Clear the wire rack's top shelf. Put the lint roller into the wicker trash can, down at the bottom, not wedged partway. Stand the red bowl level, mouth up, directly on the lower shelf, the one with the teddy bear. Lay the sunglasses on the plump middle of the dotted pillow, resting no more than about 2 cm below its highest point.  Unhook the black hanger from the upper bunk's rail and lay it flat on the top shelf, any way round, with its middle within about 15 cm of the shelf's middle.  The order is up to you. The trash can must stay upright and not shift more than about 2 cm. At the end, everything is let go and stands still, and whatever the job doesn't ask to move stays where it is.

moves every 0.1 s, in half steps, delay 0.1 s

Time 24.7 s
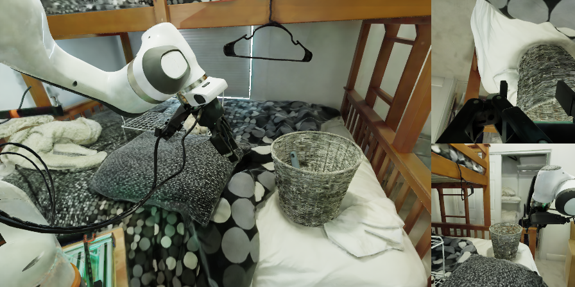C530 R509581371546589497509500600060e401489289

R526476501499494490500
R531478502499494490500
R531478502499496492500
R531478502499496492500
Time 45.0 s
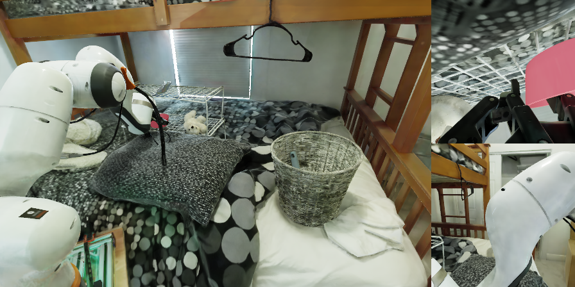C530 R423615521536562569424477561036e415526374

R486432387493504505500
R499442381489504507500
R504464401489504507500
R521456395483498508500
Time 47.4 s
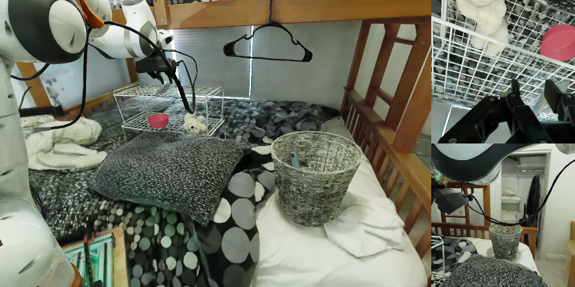C530 R442556493506584555400506501036e423497339

R480506581522474501500
R479506587522472501500
R476504596526468501500
R480500581522474501500
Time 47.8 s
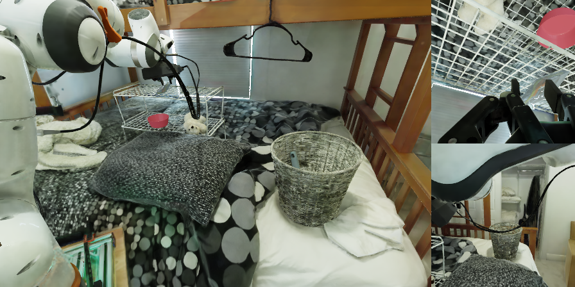C530 R438558503499577564401510487036e427501345

R480504585523474503500
R482504583522474501500
R482502583522474501500
R488500566519482504500
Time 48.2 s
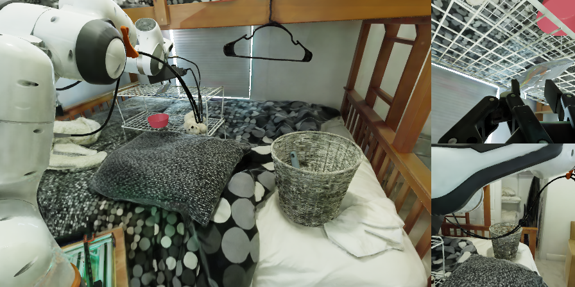C530 R435559512492570571404515475036e432506351

R493498559517484504500
R495496553515486504500
R494496551513486504500
R496496547513488504500
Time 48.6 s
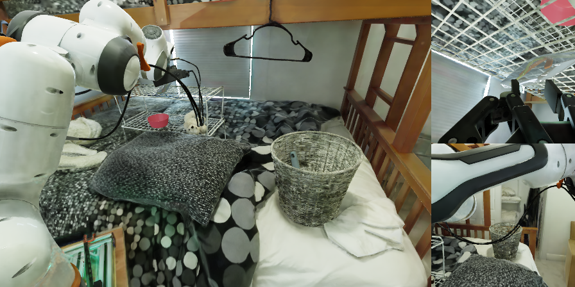C530 R433560519487565575407518468036e435511355

R498496545511490505500
R499498540511492505500
R499498538511492505500
R499498536511492505500
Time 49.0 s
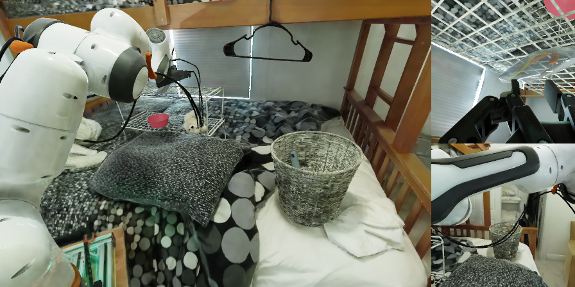C530 R432560522483562577409520464036e438515358

R502498532508494503500
R505498528506496503500
R507496521504498503500
R506494517
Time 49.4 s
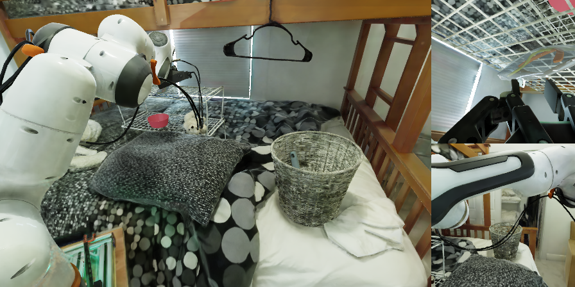C530 R431561525481560578410521461036e439517360

R506496515
R506496515
R508500513
R505502509
